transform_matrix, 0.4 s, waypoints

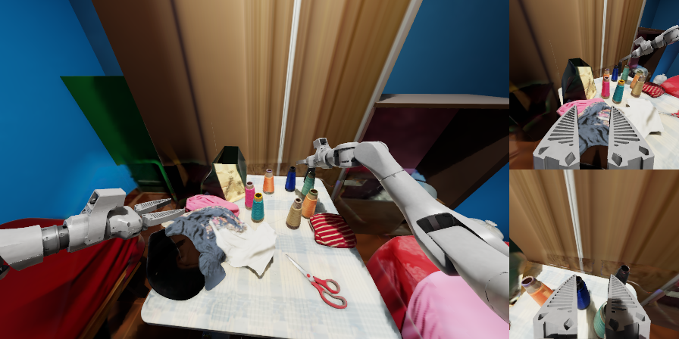R 759 -277 228, 81 11 -58, 14 -99 1, 76. L 403 313 259, 73 -50 -46, -57 -82 0, 76. Base. Camera 45 26 658, 83 -1 -56, -2 -100 0
right matrix: 0.570 0.139 0.810 0.759 0.087 -0.990 0.109 -0.277 0.817 0.008 -0.576 0.228; gripper: 0.076
left matrix: 0.376 -0.567 0.733 0.403 -0.260 -0.824 -0.504 0.313 0.889 -0.002 -0.457 0.259; gripper: 0.076
base: 0.000 0.000 0.000

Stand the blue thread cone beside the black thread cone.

right matrix: 0.578 0.163 0.800 0.717 0.096 -0.987 0.132 -0.229 0.811 0.000 -0.585 0.218; gripper: 0.077
left matrix: 0.377 -0.566 0.733 0.403 -0.260 -0.824 -0.503 0.313 0.889 -0.001 -0.458 0.259; gripper: 0.077
